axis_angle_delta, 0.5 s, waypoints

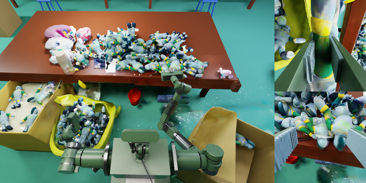R 679 -229 471, 88 3 -48, 8 -99 7, 70. L 409 524 213, 87 -9 -48, 48 4 88, 18. Camera -156 -5 1384, 57 3 -82, 2 -100 -2

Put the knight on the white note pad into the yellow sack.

right position: -0.1 -0.1 0.2; rotation: -0.31 -0.85 -0.43 0.2; gripper: 7.1
left position: -8.2 1.9 -6.4; rotation: 0.08 0.68 0.73 4.5; gripper: 5.7
